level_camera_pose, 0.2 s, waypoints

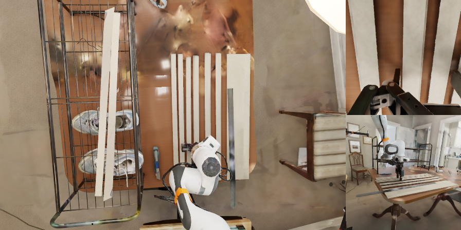R 207 1115 -247, -1 100 4, -100 -1 -1, 74. Camera 1122, 9 99 -9, 100 -9 0
R552779188499600504400499499074

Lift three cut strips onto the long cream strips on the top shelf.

R552779189500600504400500497074
